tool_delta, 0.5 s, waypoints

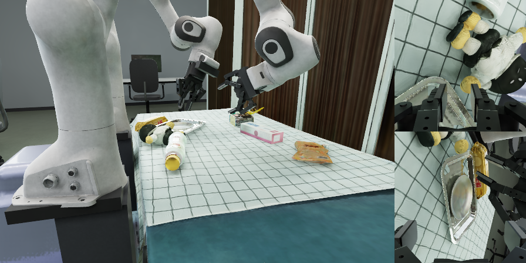R 100 121 867, -67 49 56, -38 -87 31, 85. L -48 145 925, -35 92 -20, -77 -40 -50, 25. Camera 280, 0 26 96, 100 1 0

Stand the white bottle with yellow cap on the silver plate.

R500500500500500500499 L657617522541467539499
